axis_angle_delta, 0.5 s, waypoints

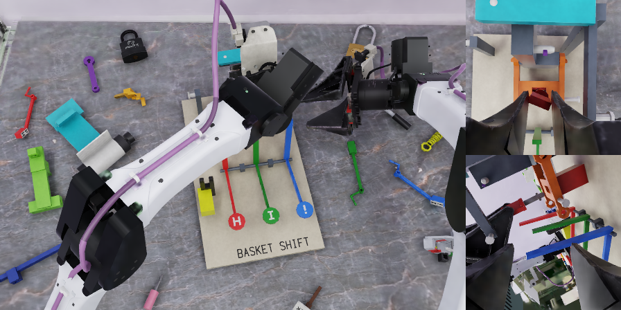R 450 -131 121, 19 91 -36, -32 -29 -90, 60. L 455 -20 151, 76 15 -63, 20 -98 1, 23. Camera 5 6 868, 42 1 -91, 0 -100 -1

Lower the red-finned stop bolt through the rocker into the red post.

right gripper: 6.0
left position: 0.2 0.3 -0.4; rotation: 0.83 -0.34 0.44 1.2; gripper: 0.0
